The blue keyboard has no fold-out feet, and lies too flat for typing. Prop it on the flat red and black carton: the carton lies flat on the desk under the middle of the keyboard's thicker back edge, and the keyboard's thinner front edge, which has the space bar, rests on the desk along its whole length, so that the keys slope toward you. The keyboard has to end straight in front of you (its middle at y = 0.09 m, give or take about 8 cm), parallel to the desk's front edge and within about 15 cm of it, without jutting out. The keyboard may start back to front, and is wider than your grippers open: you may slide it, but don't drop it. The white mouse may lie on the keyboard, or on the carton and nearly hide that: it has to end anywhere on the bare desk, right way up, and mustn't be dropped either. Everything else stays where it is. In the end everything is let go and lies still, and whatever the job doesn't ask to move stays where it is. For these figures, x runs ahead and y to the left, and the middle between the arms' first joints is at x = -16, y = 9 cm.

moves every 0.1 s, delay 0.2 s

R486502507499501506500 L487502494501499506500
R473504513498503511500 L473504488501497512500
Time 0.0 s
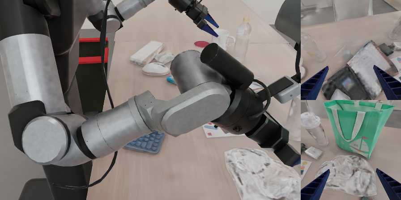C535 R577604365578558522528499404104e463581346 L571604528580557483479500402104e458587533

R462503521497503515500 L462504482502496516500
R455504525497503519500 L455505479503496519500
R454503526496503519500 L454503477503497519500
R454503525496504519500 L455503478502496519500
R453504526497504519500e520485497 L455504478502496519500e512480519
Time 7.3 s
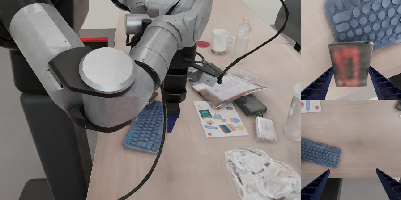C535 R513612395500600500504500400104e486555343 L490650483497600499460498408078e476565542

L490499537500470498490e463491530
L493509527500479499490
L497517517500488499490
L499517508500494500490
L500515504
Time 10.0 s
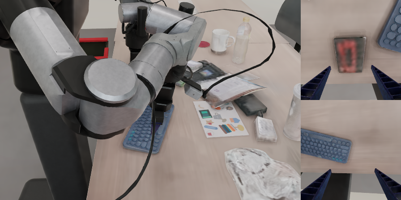C535 R501626408486598511496511401095e484562345 L488644495501600495499495400093e463559555

R469533528508505511495 L531492454480518491494
R477532521506504508495e490517506 L525501464485513493494e500515493
R483532514503503505500e491514506 L519509473488509495500e499518492
R491524506 L507515487494504499500
R496517502 L501516499
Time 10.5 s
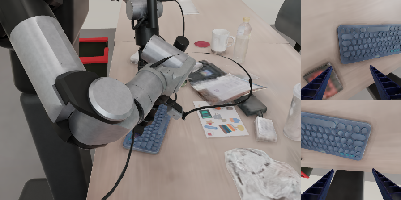C535 R488643420472593524486520403086e480571348 L502642474509592462468467411086e464560554

R500508500 L498510501
R499503501 L498504501
hold
hold
L498501501
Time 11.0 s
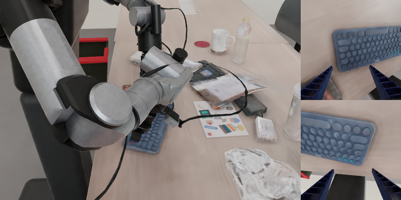C535 R487647421472593524485521403086e478573349 L502646474508592461468466412086e464564552

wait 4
R500503499 L500503500
R500506499 L500506500
R500506499 L499506500
R500506500 L499506500
R500507500 L500507500
R500506500 L500507500
R500506500 L500507500
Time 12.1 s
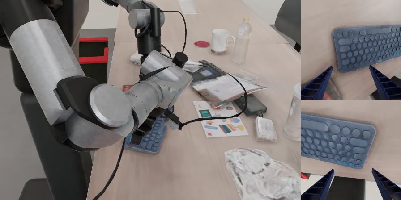C535 R487650420472593524485521403086e478574350 L502649474508592461468466412086e463565552

R500507501 L500507499
R500505501 L500505499
R500505501 L500505499
R500506501 L500507499
R500504500 L499505500
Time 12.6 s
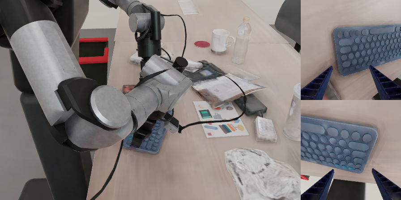C535 R487653421472593524485521403086e477575351 L502652474508592461468466412086e463566551

R501503501 L499503499
R501503502 L500504498
R500503501 L500504498
R501503500 L500504500
R500504500 L500504500
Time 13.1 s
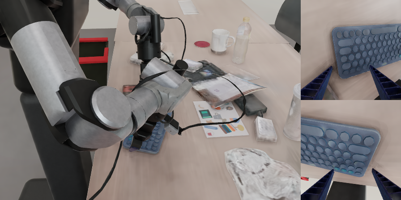C535 R487655421472593524485521403086e477576352 L502654473508592461468466412086e463568550

R500504500 L500504500
R500500500 L500500500
hold
R500499500 L500499500
R500498500
hold
R500498500 L500499500
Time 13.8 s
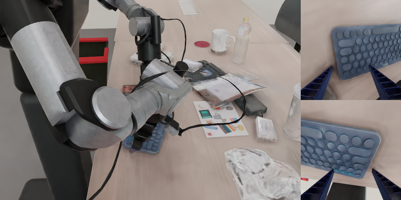C535 R487656421472593524485521403085e477577352 L502654473508592461468466412085e463568550

R500497500 L500498499
R501497503 L499498496
R503498507 L499498492
R503499510 L499499490
R503499508 L498499490
R503499506 L499499492
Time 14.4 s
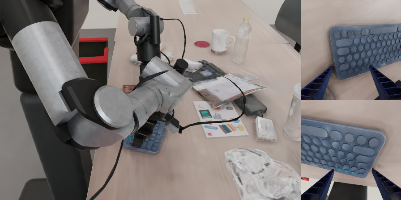C535 R488655424472593524485521403085e478577353 L501654471508592462468466412085e463569549

R503498508 L498498491
R503496509 L498496490
R504495511 L497495488
R504492512 L497492487
R504490513503500499500 L496490485497500500500
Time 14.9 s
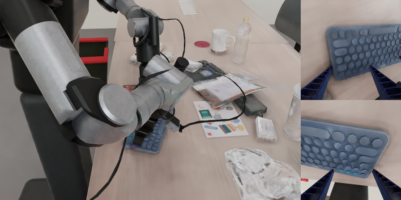C535 R488655424471593522485518403087e479577355 L501654471509593464469468410086e464570548

R503488513504499499500 L497488486497500500500
R503486513504500499500 L497486487496501500500
R504488512504500499500 L498489486496502500500
R504492512503500499500 L497493486496502500500
R504494511503500498500 L497494486496501500500
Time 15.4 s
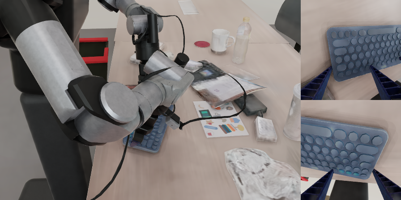C535 R488652425470593521486518403088e480577356 L501651470509593465470469410087e464569548

R504495511504500498500 L496494486496501500500
R503495512504500499500 L496495486496501500500
R503495512504500499500 L496495487496501500500
R503494512504501499500 L496495487496501501500
R503494513504501499500 L497495487497501501500
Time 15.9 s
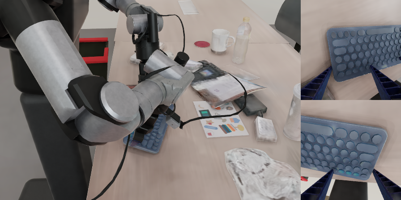C535 R488652424470593521486517402088e480576355 L501651470509593465469469410087e464569548

R503494513504500499500 L497495487497501500500
R504495513504500499500 L497495487496501500500
R502495511504503499500 L500496484496505499500
R501495510503506499500 L503496481497508498500
R499495508503510499500 L508496475497511497500
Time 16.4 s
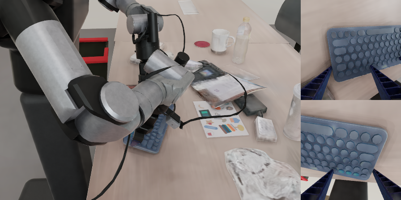C535 R488652424470593521484517403088e479576354 L501651470509593465467469411087e466569547

R499495507503513498500 L511496473497514496500
R499495507504513498500 L511496470496514496500
R500495508504513499500 L511497470497514497500
R501495508503513499500 L510498469497514497500
R503495508503513498500 L510497468497513497500
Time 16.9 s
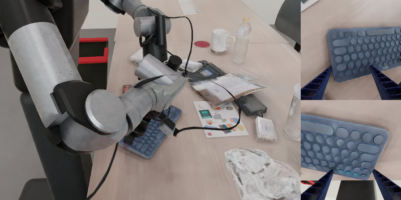C535 R484652422474593526464516408088e473577349 L509651462508593463446473420088e473570541

R503495508503513498500 L509497466496513497500
R505495508503513497500 L509496465496513497500
R507495509503513497500 L507497465497511498500
R508494509504513497500 L506498464497511498500
R510495508503513497500 L505498464497511499500
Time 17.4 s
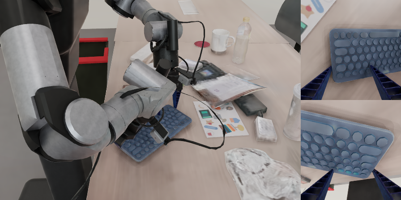C535 R482653421480593530443514419088e466577344 L518652452508592462428478434088e481571531

R512495507503513497500 L504498464497510500500
R513495507503513497500 L503498463497509500500e509506471
R514495506502513496500 L502499462497509500500e508506470
R517494507502513496500 L502499462497508500500
R518494507503513496507 L502498462497507501500
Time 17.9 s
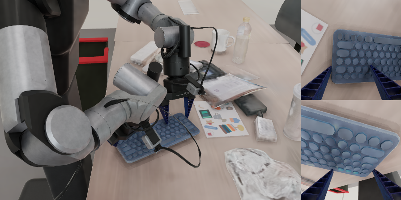C535 R482653421487593534426513434088e460578341 L526652438506591460417482447088e487572517

R519495505503511495500e488505501 L499499465497506501500
R520495504502510495500e490505502 L497500467498505502500
R519495504501509496500 L493501474499504502500
R518495503501507496500 L491500478498503502500
R518497503501504495500 L489503486499503503500
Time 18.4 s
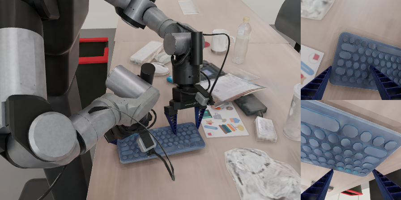C535 R483653422493593536415513449089e454579341 L532651425505590458413484454088e491572505

R517498503501502495500 L488504490499502503500
R513499502502501495500 L491504493499501503500
R509500501502501495500 L494505493499502503500
R506501500500501496500 L497505494499501503500
R503500501500501497500 L500503495
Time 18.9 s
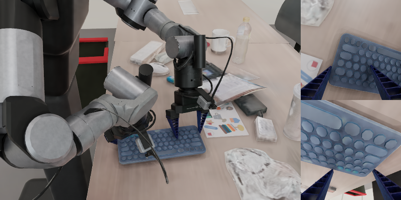C535 R484654422495593537414515451089e452580341 L532653423504590457412483456088e492571500

R500499501 L503501496
R497499501 L505500497
R495499500 L506499498
R493499499501500500514 L508498500
R493499499 L508497500
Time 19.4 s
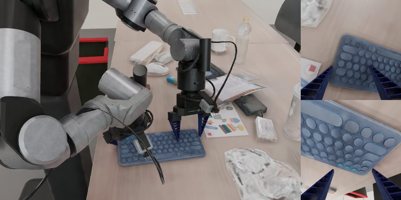C535 R483654422498593537414518452086e450579340 L534655422502590457412481456086e492571497

R493498499500500500493 L509498500
R495498499500500500487 L506499500e505492496
R497499499500500500493 L503498499e504493499
L503499501
L501500500
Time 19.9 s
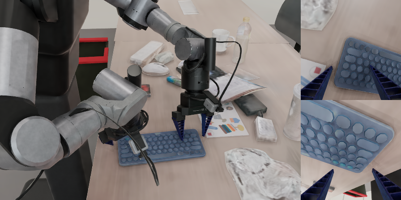C535 R480654422498593538414518452086e448579339 L536654422502590456412480456086e493569495

hold
hold
R500489500 L501488500
R500477500 L501478500
R504468498500498499500 L500470502
R507465495 L497467504
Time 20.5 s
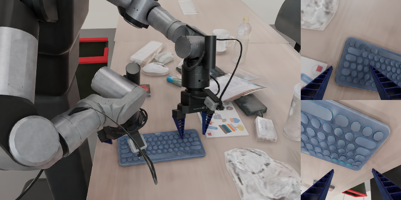C535 R479649422498593538414517453086e449576337 L537650423502590457413480456086e494567499

R517473484499486494500 L487477520502493501500
R525481475499473489500 L476489535505485504500
R532487467498472488500 L466500544507483505504
R533490466498473489500 L465502545507483505500
R534491465498472489500e513480493 L464503547507483505506
